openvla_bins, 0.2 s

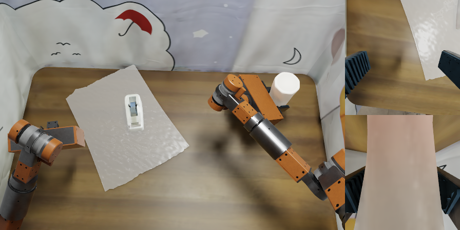R 333 -49 1071, 76 -6 65, -39 -84 37, 60. L -308 83 948, -4 18 98, 99 -12 6, 88. Camera 1055, 0 -41 -91

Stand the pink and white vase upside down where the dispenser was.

128 127 127 128 128 127 76 128 128 128 128 128 128 255
